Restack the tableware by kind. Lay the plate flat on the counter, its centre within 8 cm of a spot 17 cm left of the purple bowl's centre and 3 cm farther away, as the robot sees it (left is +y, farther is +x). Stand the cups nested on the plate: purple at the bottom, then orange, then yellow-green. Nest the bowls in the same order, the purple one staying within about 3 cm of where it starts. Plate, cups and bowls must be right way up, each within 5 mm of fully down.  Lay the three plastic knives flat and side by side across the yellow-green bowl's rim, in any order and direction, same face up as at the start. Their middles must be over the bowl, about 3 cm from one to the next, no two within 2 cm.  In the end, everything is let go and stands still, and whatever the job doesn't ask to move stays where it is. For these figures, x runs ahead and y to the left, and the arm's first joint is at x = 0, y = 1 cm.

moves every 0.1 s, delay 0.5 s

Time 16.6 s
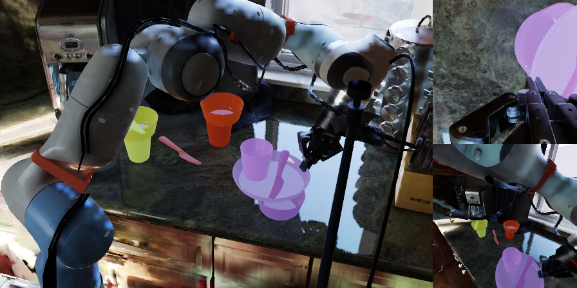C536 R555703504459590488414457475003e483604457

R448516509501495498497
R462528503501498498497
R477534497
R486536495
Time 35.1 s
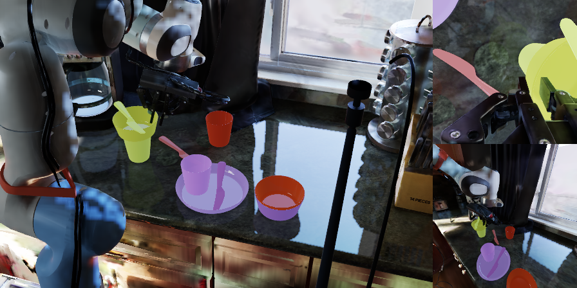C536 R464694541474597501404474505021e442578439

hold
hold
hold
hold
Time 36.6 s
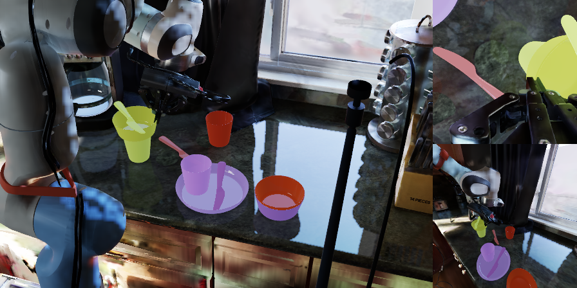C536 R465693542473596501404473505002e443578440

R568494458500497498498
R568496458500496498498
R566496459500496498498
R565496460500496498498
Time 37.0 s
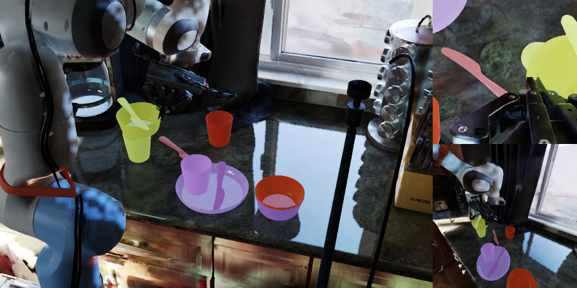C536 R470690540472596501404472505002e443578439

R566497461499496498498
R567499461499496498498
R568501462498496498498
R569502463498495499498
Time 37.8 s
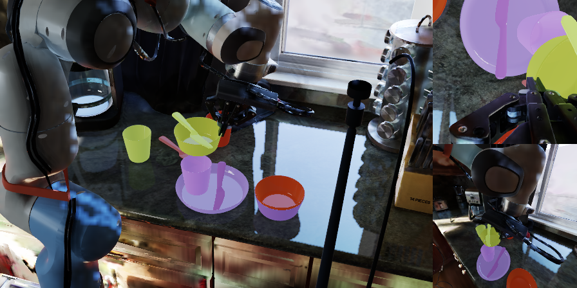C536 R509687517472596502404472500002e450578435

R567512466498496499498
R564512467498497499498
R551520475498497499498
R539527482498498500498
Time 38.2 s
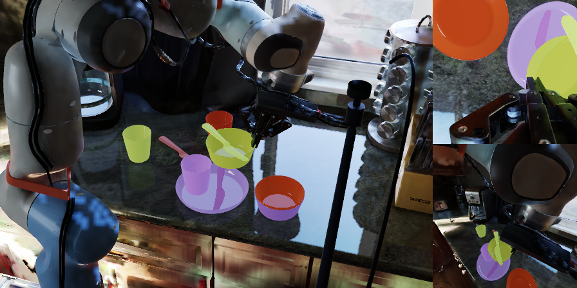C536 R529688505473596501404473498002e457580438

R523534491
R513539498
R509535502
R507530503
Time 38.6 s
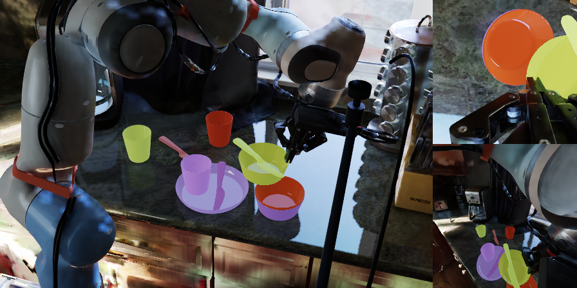C536 R548691495473596500404473496002e465585442

R506523503
R505518503
R504511503502499498498
R503506502502500498498
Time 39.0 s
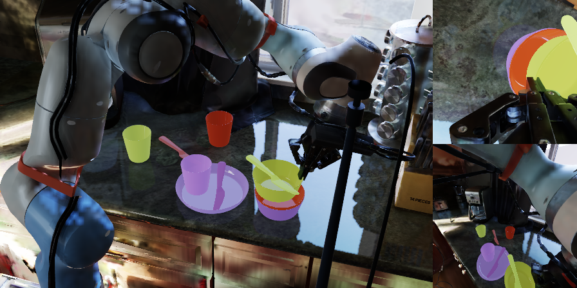C536 R554701491472596497404472496002e472589445

R503503502502500498498
R503502502502500498498
R503501502
R502501502
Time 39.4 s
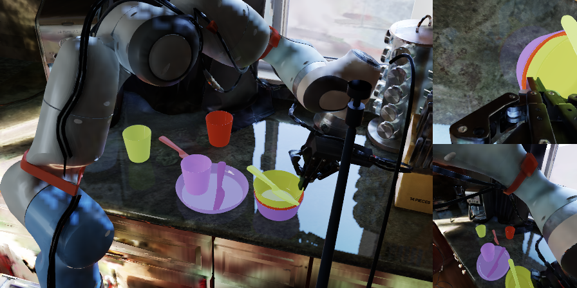C536 R554708491471596497404471495002e474592448

R501501501
hold
R499501499
R498501498
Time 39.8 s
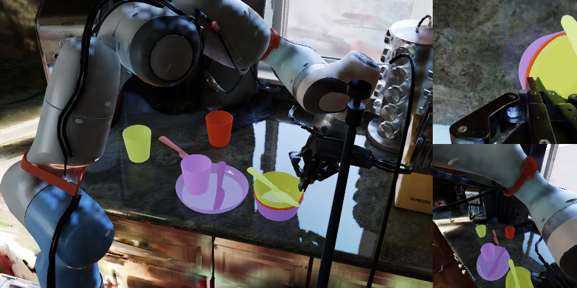C536 R555709491472596497404472495002e475592448

R498500499
R498499499
R498498500
R498498500
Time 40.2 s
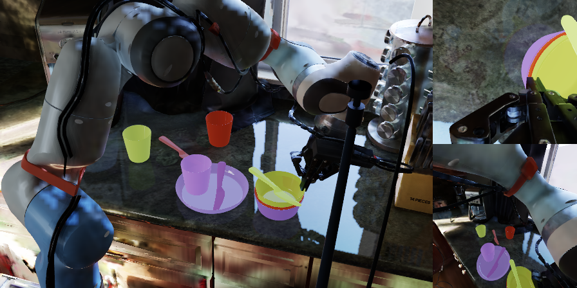C536 R556709492473596498404473495002e475592448

R498498500500500500514
R499498500500500500511
R499498500500500500509
hold
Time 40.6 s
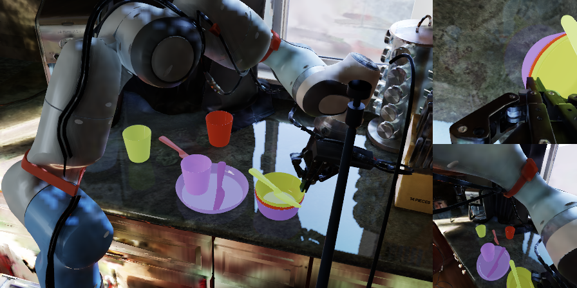C536 R556710491473596498404473495002e475592448

R502490500
R505480500
R488476513500496498519
R471475524501491497519
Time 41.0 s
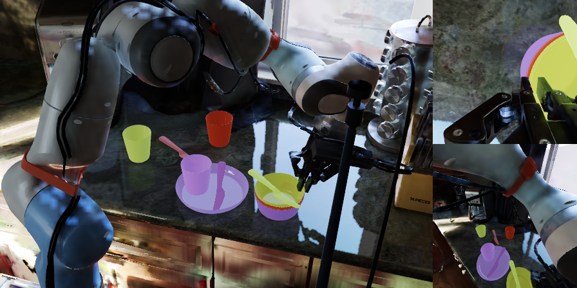C536 R555709491473596498404473495014e475592447

R450482537500486496515
R435490543500483494506
R430497545500482492500
R429501543500483492500
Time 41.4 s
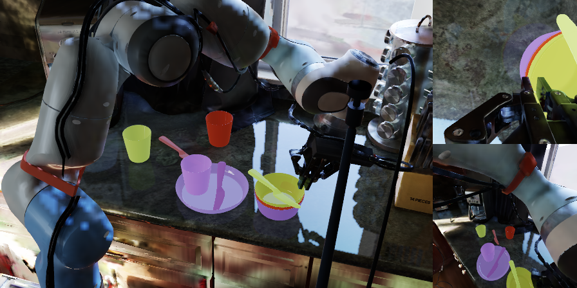C536 R556707492474597499404474494015e473591447

R430502541500485492500
R433502540500486492500
R435502541500487491500
R436502542500487491500
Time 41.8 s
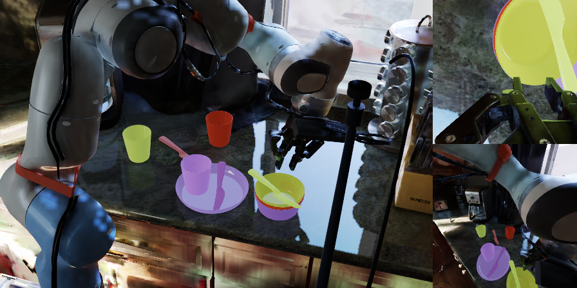C536 R542701505477597500405478480032e466586445

R437503543500487491500
R437503544501487492500
R439503545501487492500
R440503546501487492500
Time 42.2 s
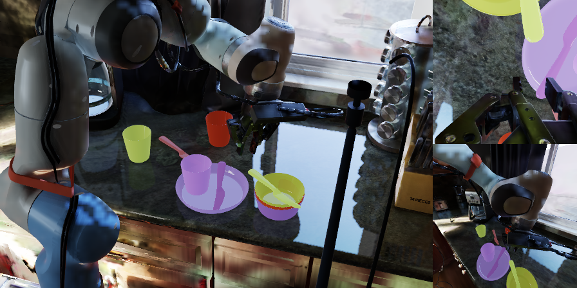C536 R520702521484599498409484462033e457582444

R448503542501489492500
R454504539500490493500
R469505530500493494500
R481506524500496495500
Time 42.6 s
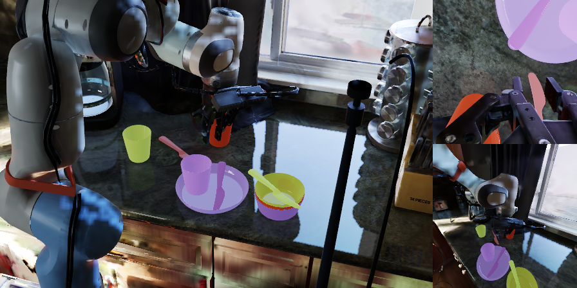C536 R501703533490599498414490450033e451581445

R495506518499499496500
R503505513499501497500
R507505511
R507504511
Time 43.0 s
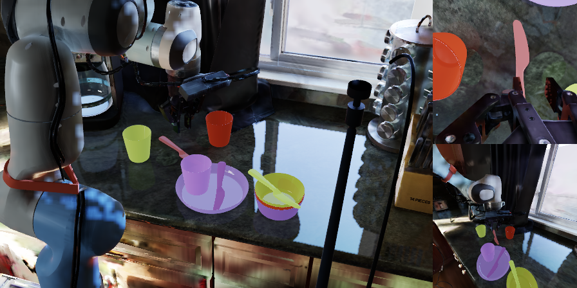C536 R479702547496600500423497436033e446581447

R507504510
R507504510
R506504509
R504503507
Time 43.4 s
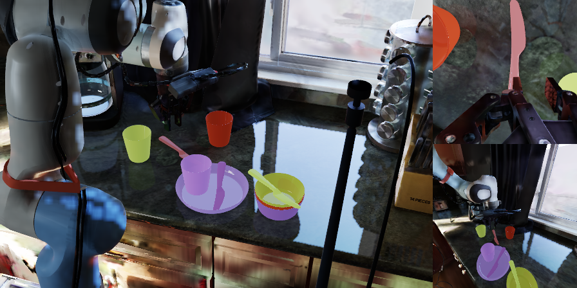C536 R474703550498600501425499433033e445581448

R502502503
hold
R500498498
R499497497
R499498497
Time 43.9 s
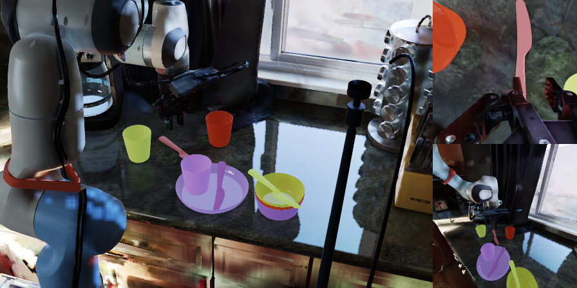C536 R476704552500600500424500435033e446582450

R499498496
R499498497
R499498497
R500498498
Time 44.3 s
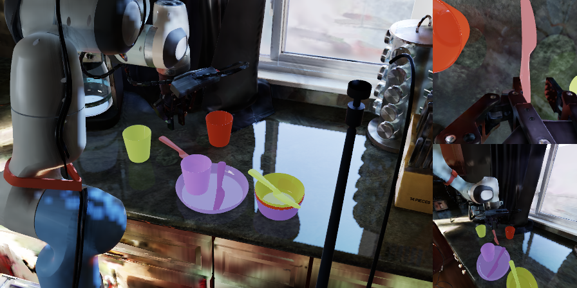C536 R476705553500600500424500435033e446583452

R500498498
R500498498
R500499498
R499500499
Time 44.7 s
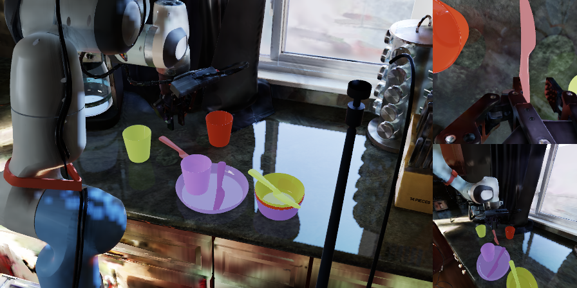C536 R476705553500600500424500435033e446583452

R499500499
hold
hold
R499510499
R500519499
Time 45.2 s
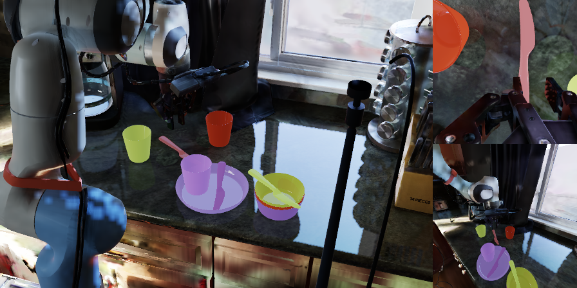C536 R476704553500600500424500435033e446583451

R500532499
R501543502
R502544505501499500495
R502540506501499500495
R503530507
R503521507
R503515507
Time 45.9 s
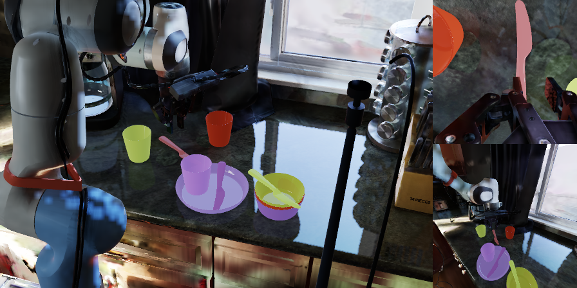C536 R476707551500600498424499435033e446583452

R503513507
R503513507
R503514506
R503515506
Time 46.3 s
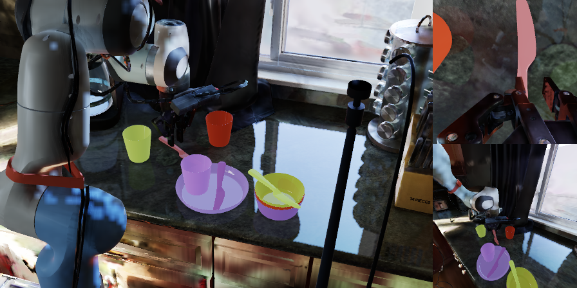C536 R475717551499600497424498435027e448586457

R503515506
R503513506
R503510506
R503508506
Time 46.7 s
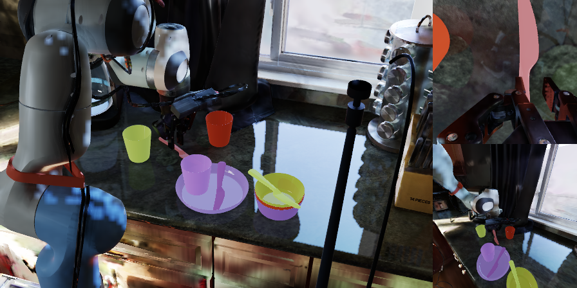C536 R475720551499600498425498434027e449587458

R503507506
R502506505
R502504503
R501502502
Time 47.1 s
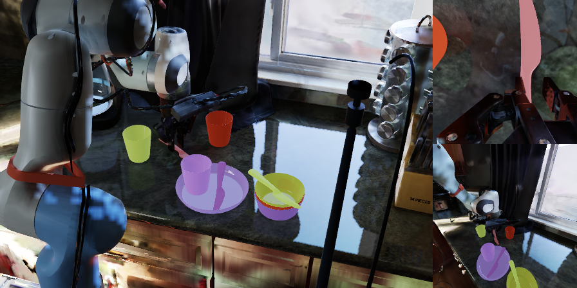C536 R475722551499600498425498434027e449588460

hold
hold
hold
R501500501500500500473
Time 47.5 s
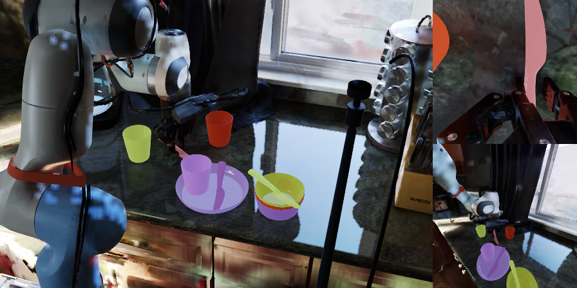C536 R476723552500600499425499434027e449588460

R501500501500500500473
R500500500500500500477
R500500500500500500484
R500491500500500500484
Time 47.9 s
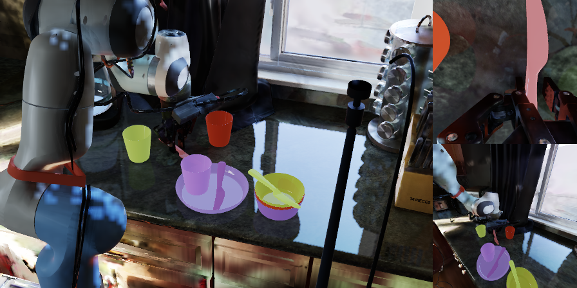C536 R476724552500600499425499434027e450589461

R500481500500500500484
R507468494
R514456486
R530453469499501501490
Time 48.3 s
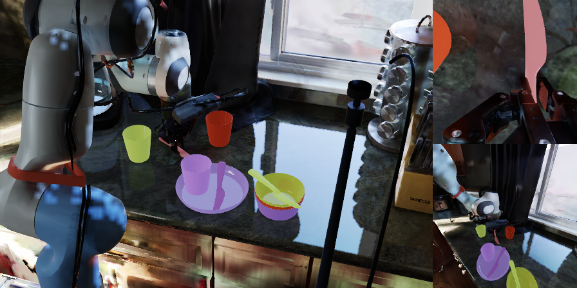C536 R476724552500600500425500434017e450588461

R543454455499502501490
R551460444
R551465438499503502490
R548470437500502503490
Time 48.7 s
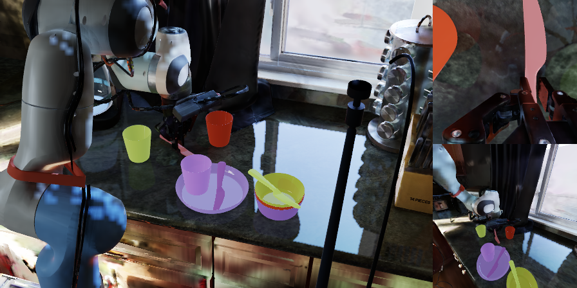C536 R477721553501600500424501434017e449588459

R545473438500502503490
R545479439500502503490
R545484440501502503490
R545489441501502503490
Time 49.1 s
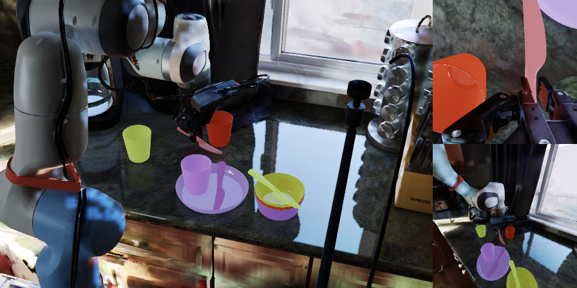C536 R493710544502600500423501436017e450583451

R545492442501502503490
R544494444501501503490
R544494446501501504490
R537494453502501504490
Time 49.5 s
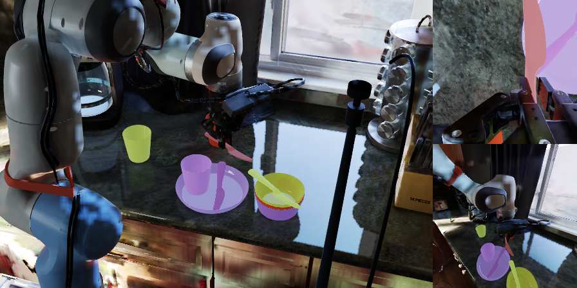C536 R512703527503600499421501439017e451580442

R533494460502501504490
R522495473502501503490
R515495483501500503490
R505496494501500503490
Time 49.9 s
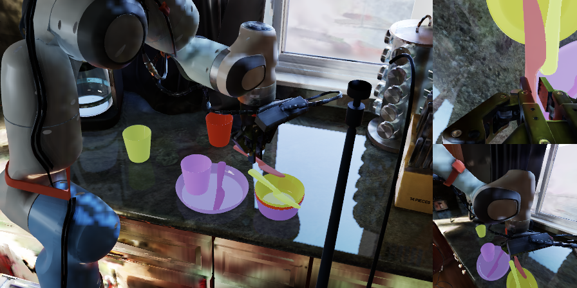C536 R530702510503600498420501441017e453579438

R500497500501499503490
R497497503501499503490
R496497503501499503490
R495497503501500503490
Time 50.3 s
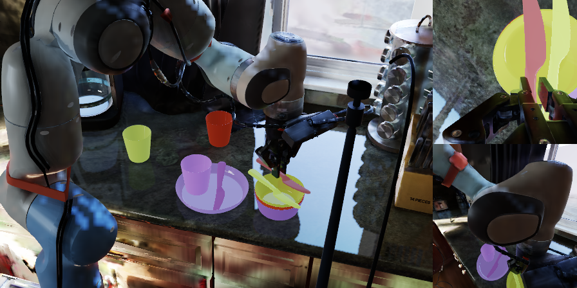C536 R541702497502600499418501442017e455579436

R495497502501500503490
R496497502501500503490
R497497502
R498498501
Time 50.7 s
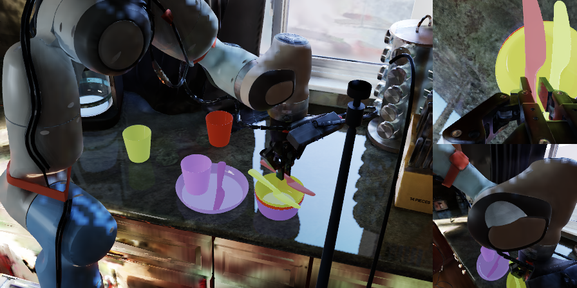C536 R544702495503600498418501442017e456579436

hold
hold
hold
R499508499500501500490
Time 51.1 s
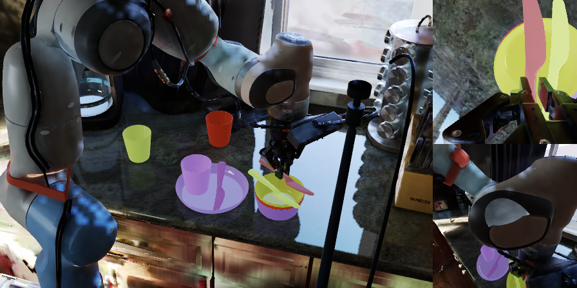C536 R543701496501600499418500442017e456579436

R497515499499503499490
R497520499499503499490
R498522499500503499490
R499517500500503498490
R500511500501503498490
R498506499501503498490
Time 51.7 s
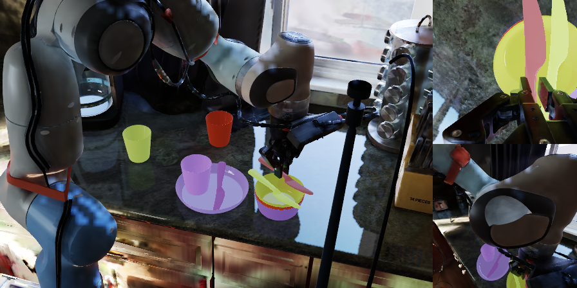C536 R542701496500600499418499442017e456579436

R495503497501503498490
R493502496501503497490
R491502494501503497490
R492501495501502497490
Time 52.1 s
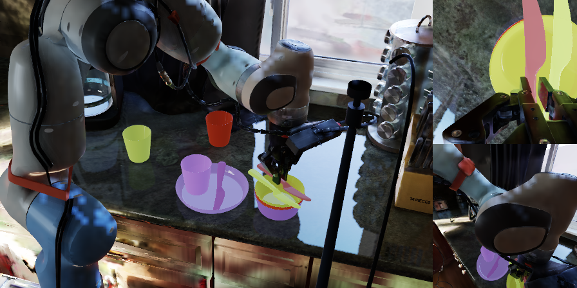C536 R542706496498600498418497442017e458581438

R493500495501502497490
R494500496501502497514
R495500496501502497506
R495499497501502497506
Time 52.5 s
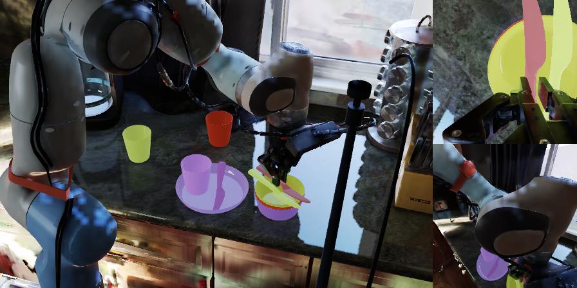C536 R541707495498600498418497443017e458581438

R495499497501502497500
R495489498500503498500
R495480499499503498500
R482478513495510498500
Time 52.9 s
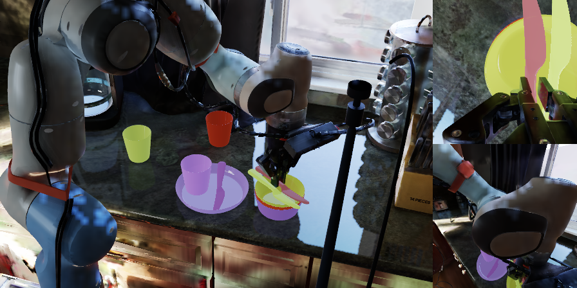C536 R541707495498600498418497443017e458580438

R468480525490518498500
R453487540486525497505
R446493549483529496505
R447496552482532496506
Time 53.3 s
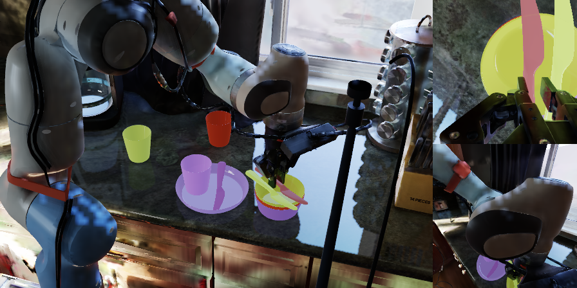C536 R540707495500600499417499444022e456580436

R451498552481533496500
R463501546482530496500
R472503542484526496500
R484505532487520497500
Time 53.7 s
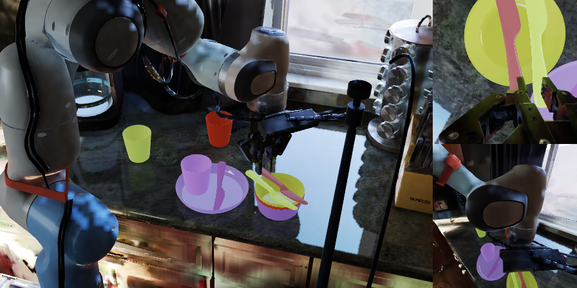C536 R532702500501600493410498457024e453578435

R491504525489515498500
R499503515492509499500
R503502510494505500500
R504501506495503500500
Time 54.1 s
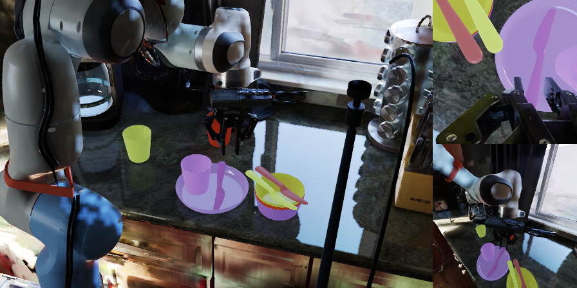C536 R511700516499597476400497491030e451580443

R504501505496502500500
R503501504496501500500
R503501504497501500500
R503501504
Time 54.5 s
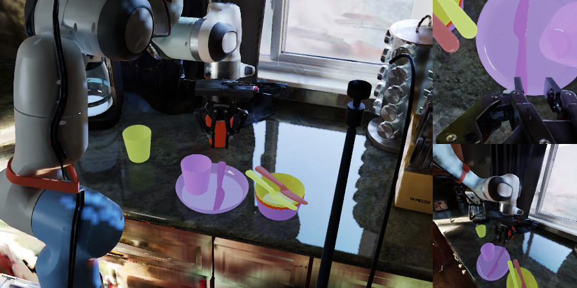C536 R506700522498595469400499505030e452583450

R503502503
R503501501
R502500500
hold
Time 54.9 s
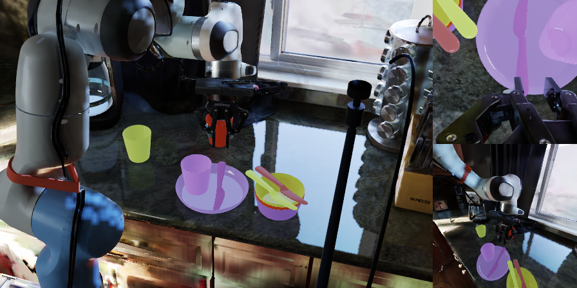C536 R507700523497595468400499508030e453584451

R500499499
hold
hold
hold
